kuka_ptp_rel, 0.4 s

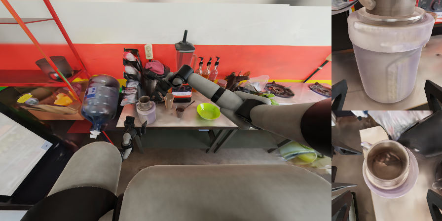R joints -44 11 -42 -89 12 49 -46, 580 124 247, 16 68 -72, 97 -22 0, 89. L joints 27 40 -1 -114 25 -10 -9, 507 223 89, 94 -31 -12, -31 -95 1, 89. Torso joints 691. Base. Camera 66 60 636, 70 -1 -71, -1 -100 1

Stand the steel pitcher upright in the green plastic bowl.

R: PTP_REL {A1 -2.47, A2 -3.62, A3 -0.92, A4 6.05, A5 -2.33, A6 -1.24, A7 -3.24}
R: GRIP(88.3)
L: PTP_REL {A1 -1.19, A2 -2.11, A3 -0.91, A4 3.82, A5 -1.52, A6 -2.88, A7 -1.15}
